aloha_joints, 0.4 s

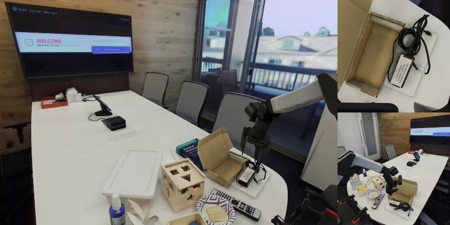R joints -19 129 94 -35 8 38, 447 -151 182, 27 -24 -93, -84 -53 -10, 66. Camera 88 558 640, 77 -53 -35, -56 -83 2
[-0.333, 2.258, 1.646, -0.619, 0.140, 0.666, 0.90]

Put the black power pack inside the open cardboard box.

[-0.371, 2.470, 1.857, -0.766, 0.171, 0.853, 0.89]
